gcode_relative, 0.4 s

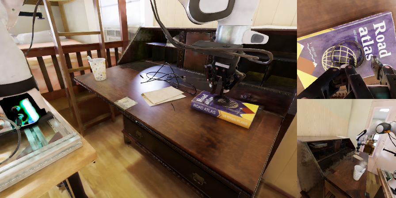R 485 -502 44, 0 0 -100, 29 96 0, 29. Camera -31 -639 268, 65 60 -46, 68 -74 -1

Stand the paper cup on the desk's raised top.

G91 G1 X-29.8 Y25.9 Z76.2 A6.3 B4.7 C-6.7 S29.0
